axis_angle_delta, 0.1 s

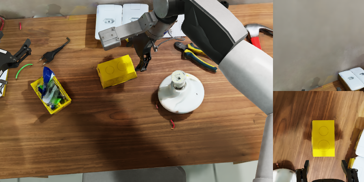R 486 6 92, -11 32 -94, 94 35 1, 70. L 470 311 212, 92 -29 -25, -29 -96 3, 70. Camera 133 -10 952, 28 1 -96, 3 -100 0

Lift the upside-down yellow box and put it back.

right position: -1.6 3.9 -1.8; rotation: 0.12 0.84 0.54 0.6
